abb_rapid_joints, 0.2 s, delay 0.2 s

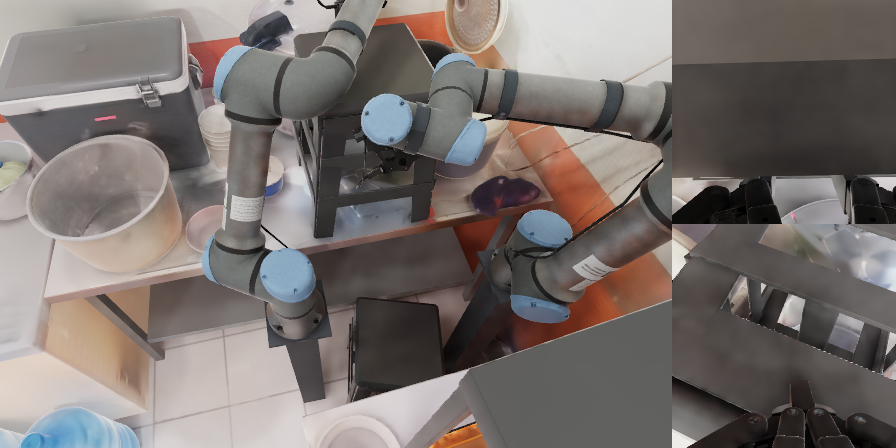R joints 155 -104 105 -100 -135 -134, 227 51 409, 70 -20 -69, -10 92 -37, 0. L joints 58 -58 47 -55 -104 -210, 546 45 331, -46 1 -89, 1 100 1, 40. Camera -468 275 1067, 56 -10 -82, -19 -98 -1
T_ROB_R: MoveAbsJ [155.0,-104.0,105.3,-100.0,-135.5,-133.9], vmax, fine, tool0;
T_ROB_R: g_MoveTo 0.0;
T_ROB_L: MoveAbsJ [57.7,-57.9,46.7,-55.2,-103.7,-210.2], vmax, fine, tool0;
T_ROB_L: g_MoveTo 40.2;

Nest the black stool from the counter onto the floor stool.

T_ROB_R: MoveAbsJ [154.7,-104.0,105.5,-100.5,-135.4,-134.3], vmax, fine, tool0;
T_ROB_L: MoveAbsJ [57.4,-58.4,47.4,-55.4,-103.7,-210.4], vmax, fine, tool0;
T_ROB_L: g_MoveTo 40.0;
